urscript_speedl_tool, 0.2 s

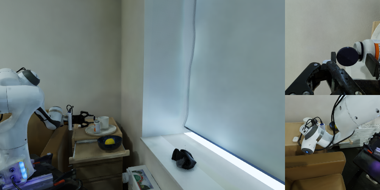R -414 385 1396, 98 2 18, -2 100 1, 52. Camera 547, 0 13 99, 100 1 0

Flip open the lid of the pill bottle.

speedl(in_tool([0.000, 0.000, 0.000, 0.02, 0.00, -0.02]), a=5)
rq_move(97)
